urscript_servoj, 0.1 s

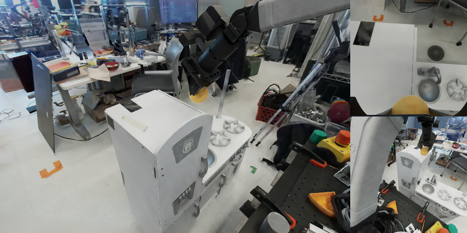R joints 5 129 109 -31 0 0, 555 43 735, 63 4 -78, 8 -100 1, 52. Camera 232 460 997, 59 -57 -57, -69 -72 1
servoj([0.0800, 2.2561, 1.9046, -0.5407, 0.0064, -0.0043])
rq_move(76)

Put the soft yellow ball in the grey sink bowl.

servoj([0.0061, 2.1784, 1.8451, -0.4811, 0.0048, 0.0030])
rq_move(215)
